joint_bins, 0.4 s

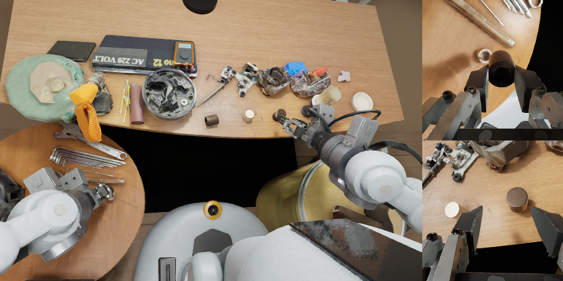R joints -65 37 -11 132 82 -14 59, 376 -160 81, 65 12 -75, -9 -97 -23, 54. L joints 69 0 25 -121 -125 -3 -29, 196 340 -46, 21 -13 -97, 52 -82 22, 27. Camera 149 201 705, 25 -21 -95, -5 -98 20

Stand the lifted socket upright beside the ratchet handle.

134 137 118 125 110 113 143 142 119 114 122 145 108 147 99 41
